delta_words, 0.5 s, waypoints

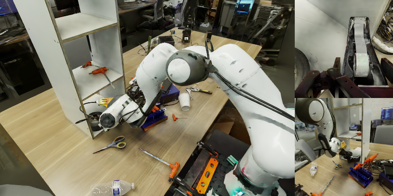R -183 759 753, -4 63 78, 100 -2 7, 64. Camera 855, 0 65 76, 100 0 0

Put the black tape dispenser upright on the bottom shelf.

R left 50 down 17 away 54 tipnear 4 ccw 9 close 40
